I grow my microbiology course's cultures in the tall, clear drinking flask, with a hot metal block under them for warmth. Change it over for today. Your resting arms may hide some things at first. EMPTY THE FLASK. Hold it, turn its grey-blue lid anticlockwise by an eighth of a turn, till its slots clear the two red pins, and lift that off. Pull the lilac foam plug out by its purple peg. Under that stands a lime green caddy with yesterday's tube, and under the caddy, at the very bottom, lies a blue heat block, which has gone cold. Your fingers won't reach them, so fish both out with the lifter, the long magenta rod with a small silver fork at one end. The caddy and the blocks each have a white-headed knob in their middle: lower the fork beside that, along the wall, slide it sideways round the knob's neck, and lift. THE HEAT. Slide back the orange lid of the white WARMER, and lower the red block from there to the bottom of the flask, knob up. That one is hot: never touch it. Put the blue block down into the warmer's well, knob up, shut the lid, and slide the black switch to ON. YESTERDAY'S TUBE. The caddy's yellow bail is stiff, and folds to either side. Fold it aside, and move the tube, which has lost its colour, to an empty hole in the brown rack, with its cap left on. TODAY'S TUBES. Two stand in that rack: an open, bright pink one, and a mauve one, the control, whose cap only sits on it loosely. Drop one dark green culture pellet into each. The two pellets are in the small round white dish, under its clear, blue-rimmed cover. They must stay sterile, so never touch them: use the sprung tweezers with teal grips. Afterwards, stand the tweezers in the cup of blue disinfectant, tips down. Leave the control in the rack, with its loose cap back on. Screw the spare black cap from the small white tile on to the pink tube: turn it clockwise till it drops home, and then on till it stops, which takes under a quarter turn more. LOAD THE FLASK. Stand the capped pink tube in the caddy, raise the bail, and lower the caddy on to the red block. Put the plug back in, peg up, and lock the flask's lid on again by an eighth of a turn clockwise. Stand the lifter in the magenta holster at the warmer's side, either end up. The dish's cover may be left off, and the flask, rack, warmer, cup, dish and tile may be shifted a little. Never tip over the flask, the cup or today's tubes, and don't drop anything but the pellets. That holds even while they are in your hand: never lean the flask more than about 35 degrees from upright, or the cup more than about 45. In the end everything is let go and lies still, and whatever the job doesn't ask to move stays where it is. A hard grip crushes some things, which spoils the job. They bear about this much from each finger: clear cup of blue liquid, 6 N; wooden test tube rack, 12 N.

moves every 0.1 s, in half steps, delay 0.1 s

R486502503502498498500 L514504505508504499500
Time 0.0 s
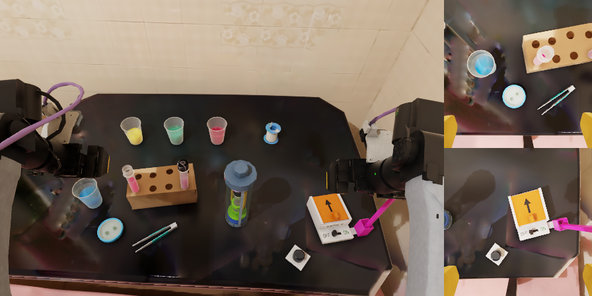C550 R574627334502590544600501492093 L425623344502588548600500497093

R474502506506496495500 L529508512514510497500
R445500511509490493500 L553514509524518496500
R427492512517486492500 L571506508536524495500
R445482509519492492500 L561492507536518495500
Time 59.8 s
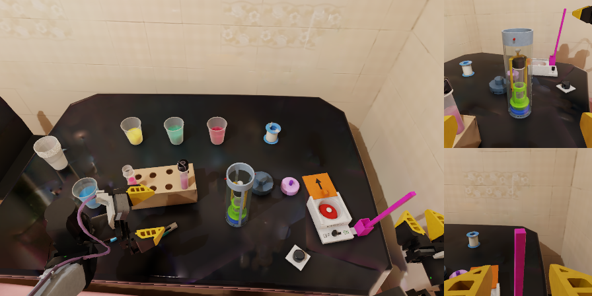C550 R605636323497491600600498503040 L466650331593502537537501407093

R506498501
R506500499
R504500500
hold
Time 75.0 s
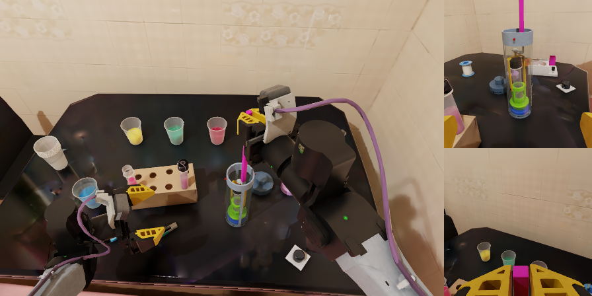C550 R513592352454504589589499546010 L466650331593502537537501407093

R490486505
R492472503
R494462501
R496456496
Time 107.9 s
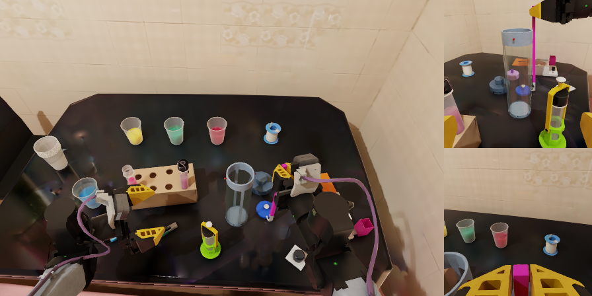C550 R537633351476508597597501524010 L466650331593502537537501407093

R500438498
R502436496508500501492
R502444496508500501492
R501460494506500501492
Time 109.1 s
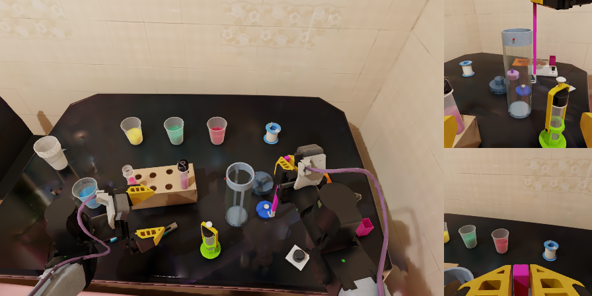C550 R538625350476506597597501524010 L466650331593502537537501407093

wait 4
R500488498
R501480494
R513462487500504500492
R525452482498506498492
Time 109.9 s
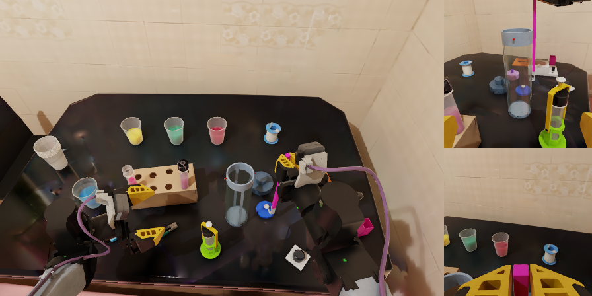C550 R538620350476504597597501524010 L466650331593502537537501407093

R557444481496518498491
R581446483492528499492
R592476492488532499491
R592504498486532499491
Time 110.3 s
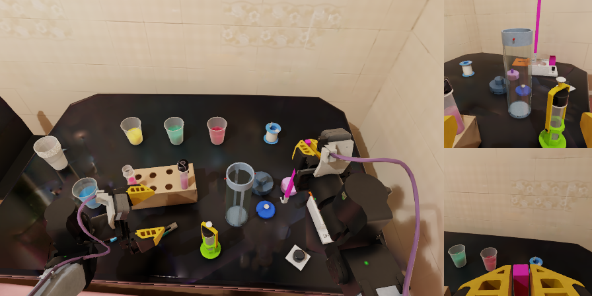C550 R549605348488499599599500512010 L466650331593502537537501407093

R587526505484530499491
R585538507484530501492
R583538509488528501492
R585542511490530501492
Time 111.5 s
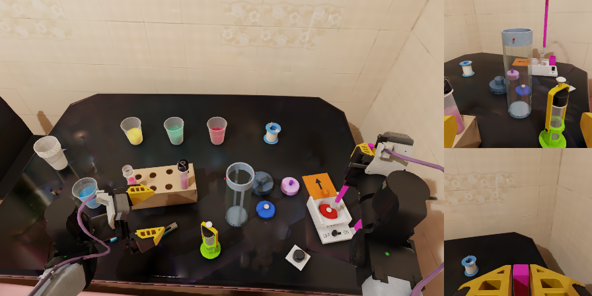C550 R580614349524504597597500476010 L466650331593502537537501407093

R506548505
R506542503
R506542503496502502492
R506542503
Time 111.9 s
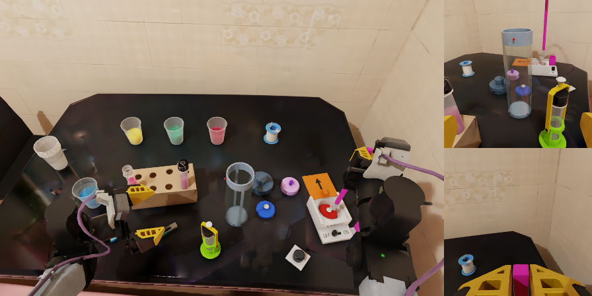C550 R581617350525503597597500475010 L466650331593502537537501407093

R504542504
R504544504494502503492
R504540502494502503492
R502536502
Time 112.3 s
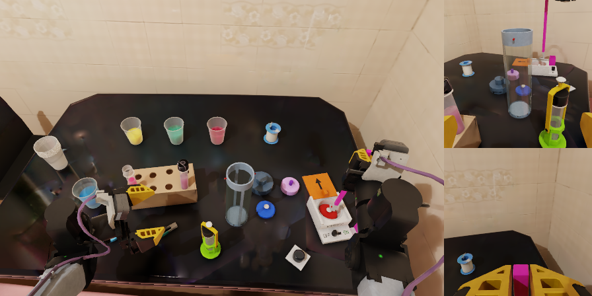C550 R581619350525504597597500475010 L466650331593502537537501407093

R502532502
R502532502
R502532502
R502532502
R502528502
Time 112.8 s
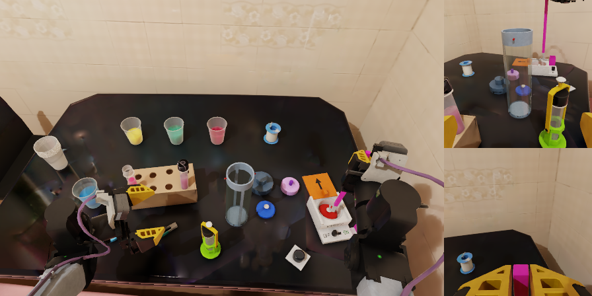C550 R581621350525505597597500475010 L466650331593502537537501407093

R502516502
R500506500
R500500500
hold
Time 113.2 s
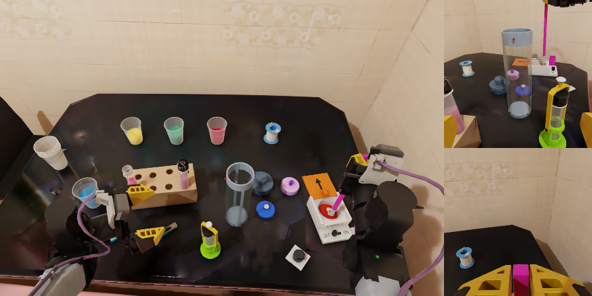C550 R581623350525506597597500475010 L466650331593502537537501407093

R500506498
R500514498
R499524492
R497526488
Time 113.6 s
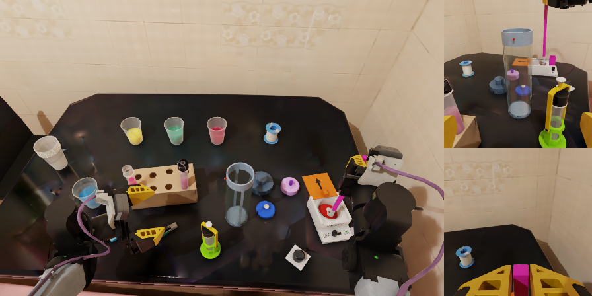C550 R581626350525507596597500475010 L466650331593502537537501407093

R497520488
R497514490
R500502500506500499491
R503488508506500499491
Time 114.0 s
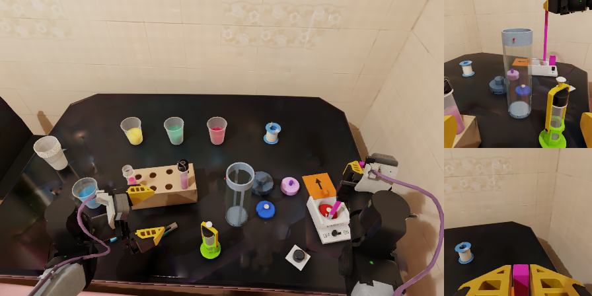C550 R581629349525506597597500475010 L466650331593502537537501407093

R505474516508500497491
R508468519510500497491
R508466521510500497491
R508462519512500497491
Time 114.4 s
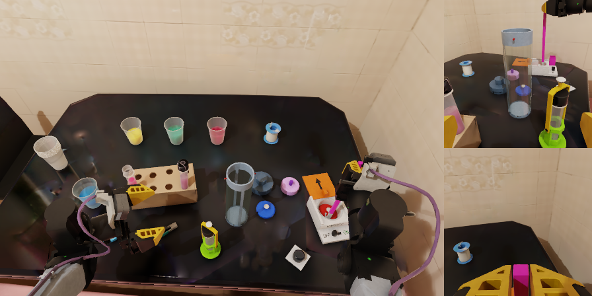C550 R582631351526506596597500474010 L466650331593502537537501407093

R507464515508500499492
R505466512504500500491
R503454506
R500446502
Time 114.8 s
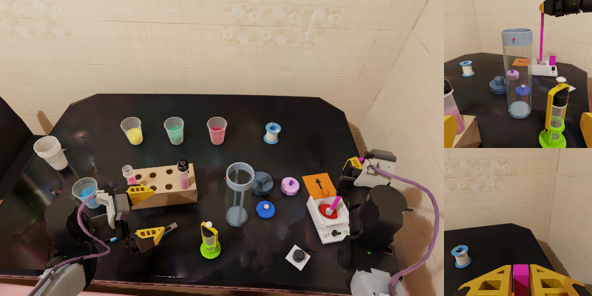C550 R582629353526504596597500474010 L466650331593502537537501407093

R500456500
R500468498
R500476498
R500476498
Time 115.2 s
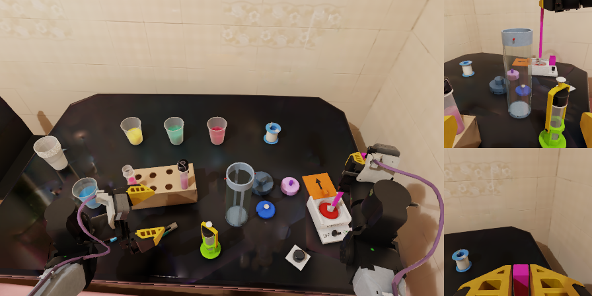C550 R583627354526505596597500474010 L466650331593502537537501407093

R500472498
R500472498
R498476498
R498484498
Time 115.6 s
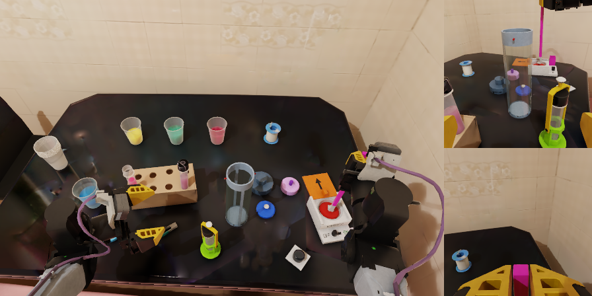C550 R583625354526505596597500474010 L466650331593502537537501407093

R498490496
R498492498
R500494498
hold
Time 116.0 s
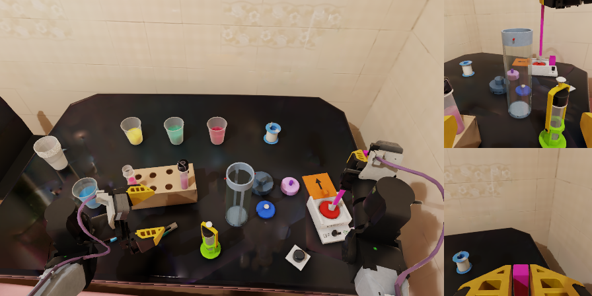C550 R583624353526504596597500474010 L466650331593502537537501407093

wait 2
R500490500
R500480500498502502492
R502458498
R502444496
R494442499494498503492
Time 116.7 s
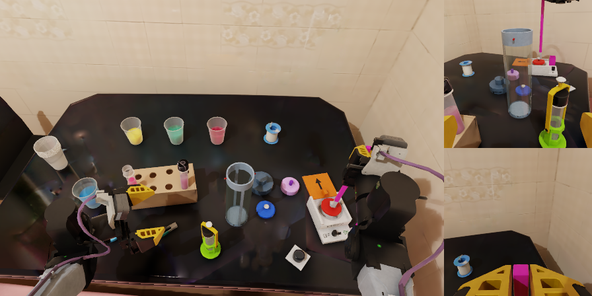C550 R583616353526503596597500474010 L466650331593502537537501407093

R488452503490496503492
R474448504486492505492
R460446507484488505492
R439442511484480505492
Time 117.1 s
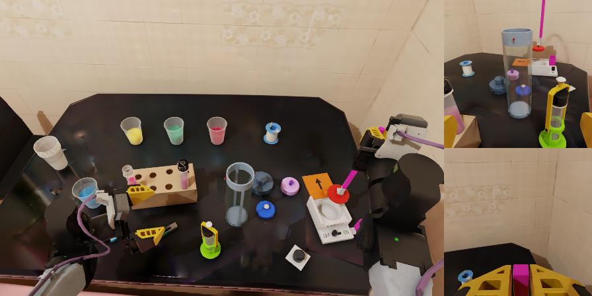C550 R581599352525500597597500475010 L466650331593502537537501407093

R423444513482476504492
R409456514482470504492
R403462514480468504492
R395470515480466502491
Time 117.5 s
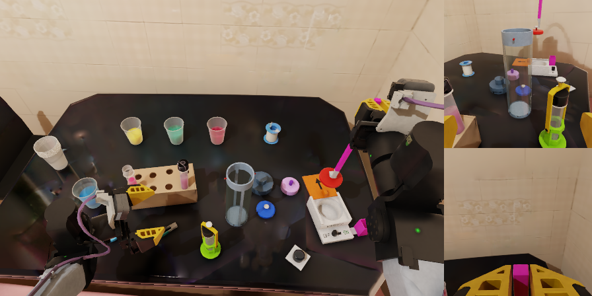C550 R568581351511498599599500489010 L466650331593502537537501407093

R391472516482464502492
R385478516482462502492
R383480516482462500491
R389490516484464499492
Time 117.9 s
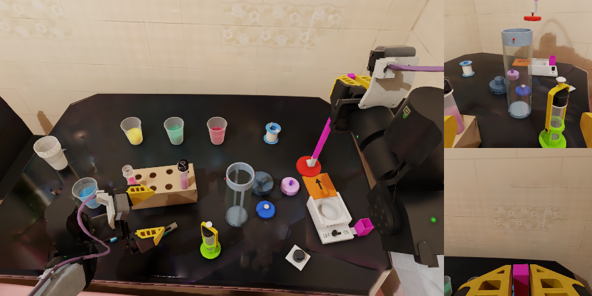C550 R550569351490499600600500510010 L466650331593502537537501407093

R397500515484468499492
R407508516484472497491
R405506516486472497492
R405506516488472497491
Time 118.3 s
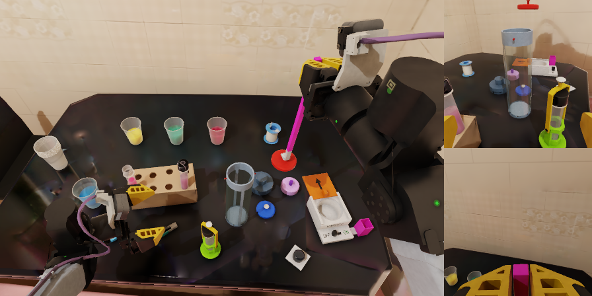C550 R535562351474500597597500526010 L466650331593502537537501407093

R403506516490472497492
R403508512494472499492
R407510510498474500491
R416514507498478500491
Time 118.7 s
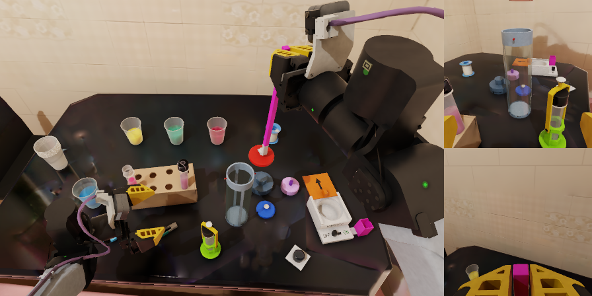C550 R522560350461501592592500539010 L466650331593502537537501407093

R439524513498486500491
R458532520498492500492
R470540525
R472546525496496498492
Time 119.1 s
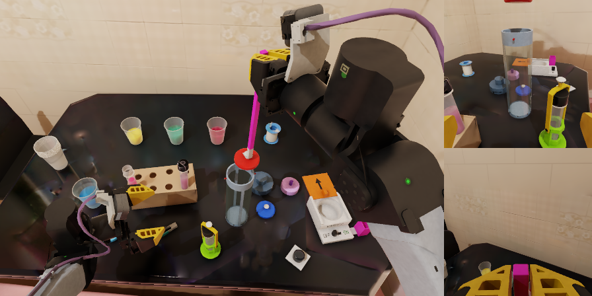C550 R517562351456501590590500544010 L466650331593502537537501407093

R475538516
R479524508
R480522506
R482520500500496502492
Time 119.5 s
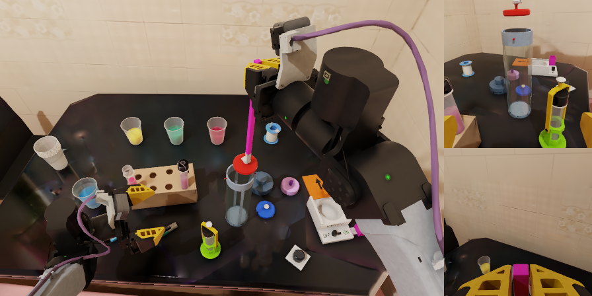C550 R516567353456504590590500544010 L466650331593502537537501407093

R486520497
R486516495
R486516497
R484512501
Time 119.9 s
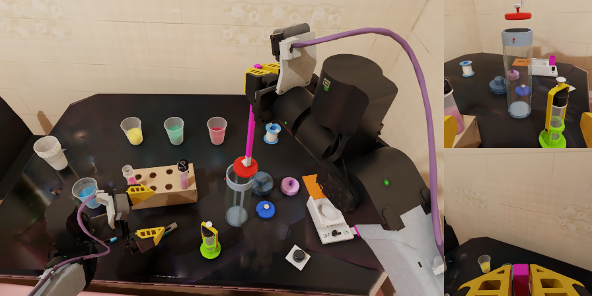C550 R516568352456504590590500544010 L466650331593502537537501407093

R482514504
R482516506
R482516506
R486512505
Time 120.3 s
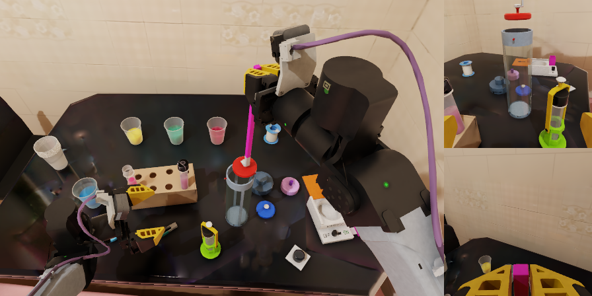C550 R515569352455504589589500545010 L466650331593502537537501407093

R492504503
hold
hold
R500504502
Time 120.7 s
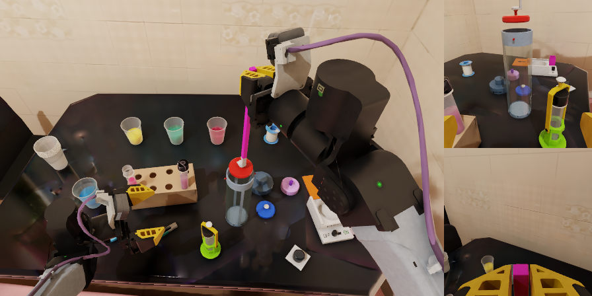C550 R514569352454503589589501546010 L466650331593502537537501407093

R500504502
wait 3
R506508503
R510510505
R508516503500498498492
R506512497500496500491
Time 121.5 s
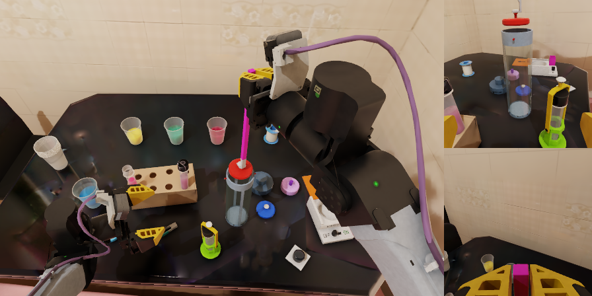C550 R513572353454505589589501546010 L466650331593502537537501407093

R508508495
R507504493504496502491
R508504495506498501491
R508504497
